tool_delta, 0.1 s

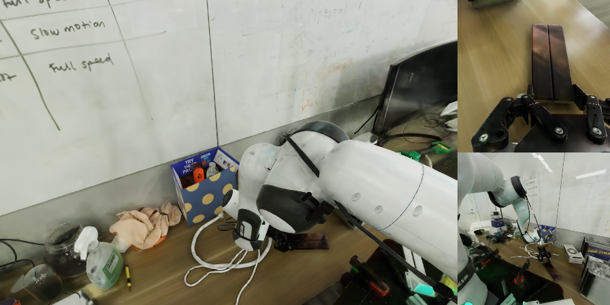R 210 889 607, 70 71 -1, -2 0 -100, 63. Camera 902, -2 59 80, 100 4 0

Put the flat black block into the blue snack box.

R506501494500501500460
